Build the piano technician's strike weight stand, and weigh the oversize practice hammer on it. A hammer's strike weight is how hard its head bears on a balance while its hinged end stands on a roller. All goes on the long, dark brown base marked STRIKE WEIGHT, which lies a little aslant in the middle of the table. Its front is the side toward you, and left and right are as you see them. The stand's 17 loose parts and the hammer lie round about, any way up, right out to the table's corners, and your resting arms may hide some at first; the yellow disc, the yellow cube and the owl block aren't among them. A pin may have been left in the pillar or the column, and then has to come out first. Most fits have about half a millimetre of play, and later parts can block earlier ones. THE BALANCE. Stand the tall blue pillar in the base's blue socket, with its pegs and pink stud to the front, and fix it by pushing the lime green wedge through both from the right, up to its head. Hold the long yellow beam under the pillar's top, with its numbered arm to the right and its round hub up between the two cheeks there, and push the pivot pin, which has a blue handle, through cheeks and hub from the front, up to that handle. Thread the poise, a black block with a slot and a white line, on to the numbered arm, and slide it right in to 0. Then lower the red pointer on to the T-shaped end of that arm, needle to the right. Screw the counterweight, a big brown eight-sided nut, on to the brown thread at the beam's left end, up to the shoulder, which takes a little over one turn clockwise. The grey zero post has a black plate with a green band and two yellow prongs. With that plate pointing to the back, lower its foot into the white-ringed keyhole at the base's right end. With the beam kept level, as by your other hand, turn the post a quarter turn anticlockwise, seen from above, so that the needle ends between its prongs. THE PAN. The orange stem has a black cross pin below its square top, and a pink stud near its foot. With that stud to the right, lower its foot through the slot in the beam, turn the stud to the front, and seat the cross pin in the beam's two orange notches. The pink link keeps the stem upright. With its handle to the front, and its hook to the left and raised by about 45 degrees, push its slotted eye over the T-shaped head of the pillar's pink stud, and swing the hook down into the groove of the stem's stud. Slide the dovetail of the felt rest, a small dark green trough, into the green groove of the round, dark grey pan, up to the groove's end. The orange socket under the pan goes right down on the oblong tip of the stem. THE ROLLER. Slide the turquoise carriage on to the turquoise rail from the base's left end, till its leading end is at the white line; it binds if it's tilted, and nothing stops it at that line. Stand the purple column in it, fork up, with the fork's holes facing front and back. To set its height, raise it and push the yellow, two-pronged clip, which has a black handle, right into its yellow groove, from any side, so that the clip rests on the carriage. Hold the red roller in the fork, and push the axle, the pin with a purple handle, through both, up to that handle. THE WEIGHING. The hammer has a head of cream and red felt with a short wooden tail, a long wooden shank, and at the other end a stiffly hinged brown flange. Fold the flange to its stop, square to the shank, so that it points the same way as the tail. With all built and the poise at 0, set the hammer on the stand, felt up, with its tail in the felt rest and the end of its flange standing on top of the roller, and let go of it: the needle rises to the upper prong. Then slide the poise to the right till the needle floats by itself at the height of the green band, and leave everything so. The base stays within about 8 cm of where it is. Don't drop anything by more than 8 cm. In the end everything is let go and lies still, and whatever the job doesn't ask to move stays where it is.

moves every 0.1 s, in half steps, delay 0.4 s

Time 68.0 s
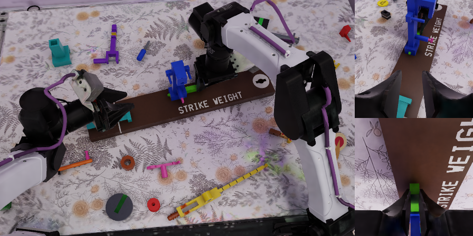C565 R515697362502600502525501403012 L471671343581510557558498418028

R533504511507502485500
R531504509507502485500
R527504508505502486500
R524504506505502488500
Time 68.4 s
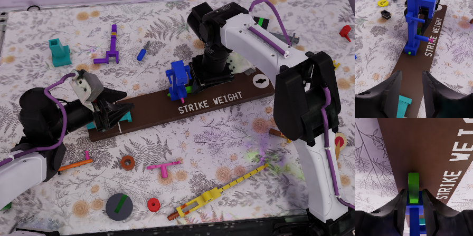C565 R511696361495600499526501403024 L471671343581510557558498418028

R518502502503502492500
R514500499
R508496501
R502492502
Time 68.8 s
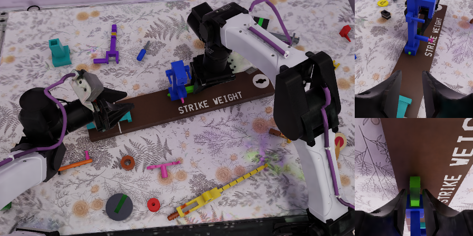C565 R513697362498600502526502403024 L471671343581510557558498418028

R500490502
R500490502
R500492502
R500496500
